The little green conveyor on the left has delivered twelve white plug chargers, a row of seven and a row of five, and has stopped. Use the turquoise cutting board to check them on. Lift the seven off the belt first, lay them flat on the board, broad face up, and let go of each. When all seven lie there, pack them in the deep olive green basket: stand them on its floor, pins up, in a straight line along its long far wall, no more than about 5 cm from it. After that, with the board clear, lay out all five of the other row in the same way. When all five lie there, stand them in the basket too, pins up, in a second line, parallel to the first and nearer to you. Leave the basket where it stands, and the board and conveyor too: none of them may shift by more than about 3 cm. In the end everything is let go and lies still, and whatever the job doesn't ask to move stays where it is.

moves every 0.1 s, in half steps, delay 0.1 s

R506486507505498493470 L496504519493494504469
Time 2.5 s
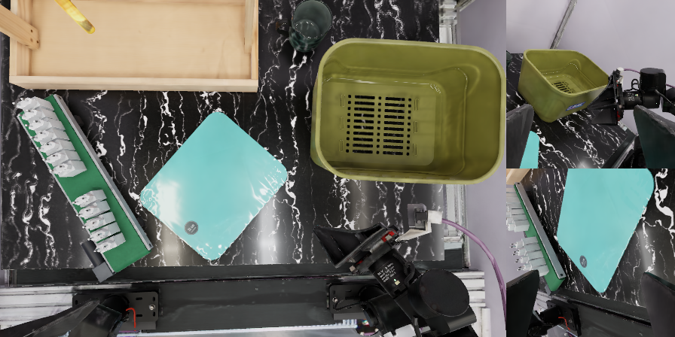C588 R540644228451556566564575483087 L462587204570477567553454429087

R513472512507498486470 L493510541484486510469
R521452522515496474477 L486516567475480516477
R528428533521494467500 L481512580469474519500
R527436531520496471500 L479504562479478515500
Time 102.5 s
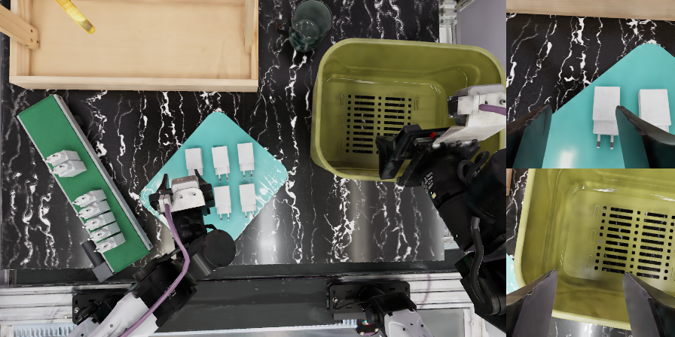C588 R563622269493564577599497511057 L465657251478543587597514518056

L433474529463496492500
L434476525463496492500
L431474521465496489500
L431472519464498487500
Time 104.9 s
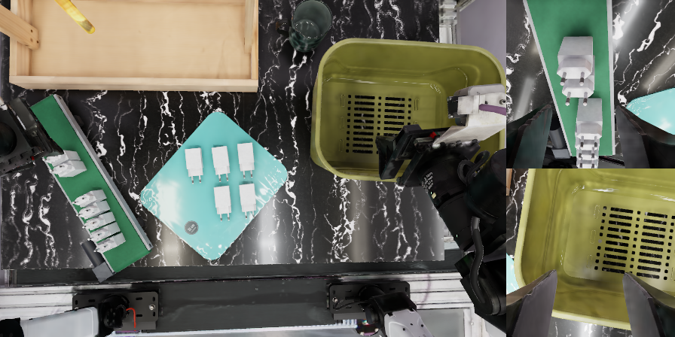C588 R563622269493564577599497511057 L404651257495599511590499544056

L487510507497502488500
L485514507495502489500
L485516505495502489500
L487512507498502490500
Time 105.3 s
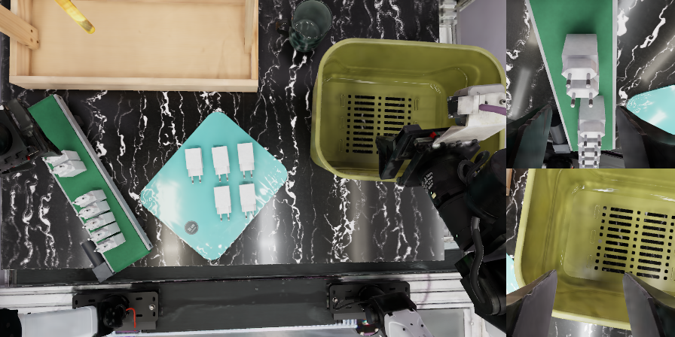C588 R563622269493564577599497511057 L402652257499600507589498545056

L492510508500504492500
L496504509503504495500
L498502511505504495500
L499502513505504497500
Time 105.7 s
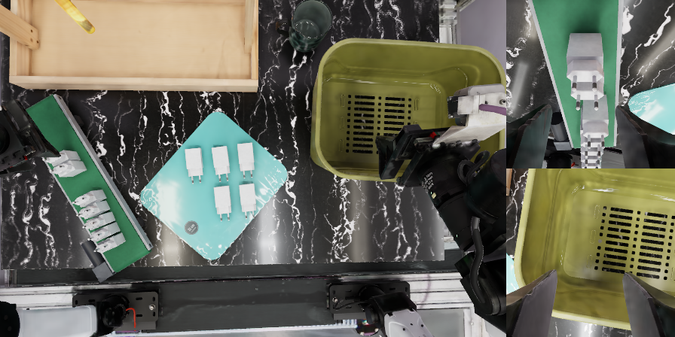C588 R563622269493564577599497511057 L401653256501600505589497546056

L499502513505504497500
L497502513503504497500
L496502511
L496502511
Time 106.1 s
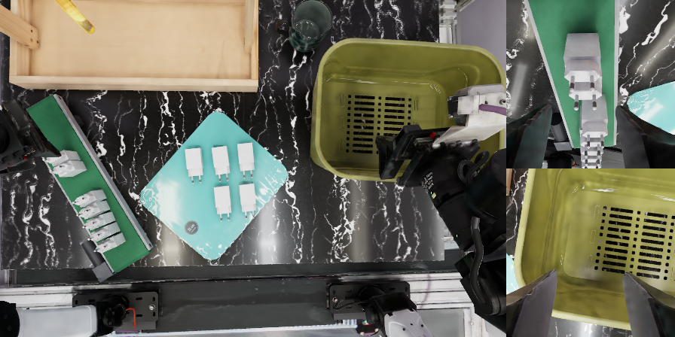C588 R563622269493564577599497511057 L401653257503600506590495544056

L497502505
L499500504
L499500504
L499500504
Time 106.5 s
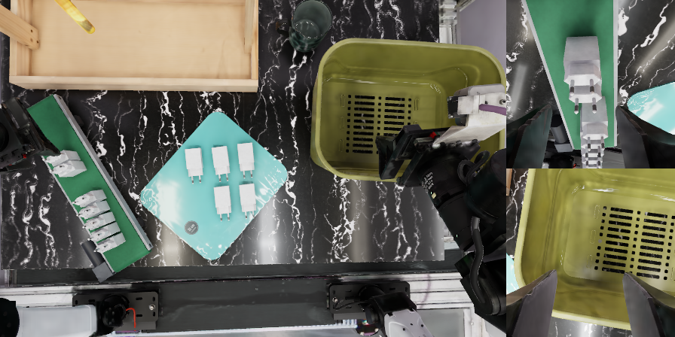C588 R563622269493564577599497511057 L401653257503600506590495544056

hold
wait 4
L500528498493500497500
L501550496487500497500
L501566494480500494500
